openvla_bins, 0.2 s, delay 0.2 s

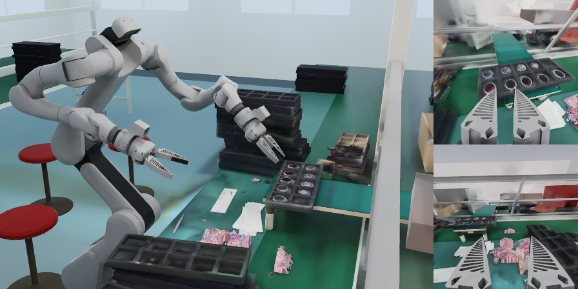R -133 83 1610, 88 44 -19, -35 33 -88, 119. L 248 51 1894, 63 76 -14, -52 29 -80, 45. Camera 903, 0 -94 -34

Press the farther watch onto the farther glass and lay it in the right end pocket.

128 128 128 128 128 128 252 122 130 151 128 121 126 95
